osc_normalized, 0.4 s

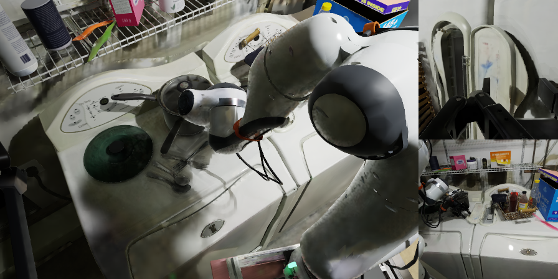R 463 103 39, 24 -60 -77, -30 71 -64, 56. Camera -106 316 805, 58 -9 -81, -17 -99 -2

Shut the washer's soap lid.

[0.036, -0.075, -0.016, 0.000, 0.000, 0.000, -0.33]
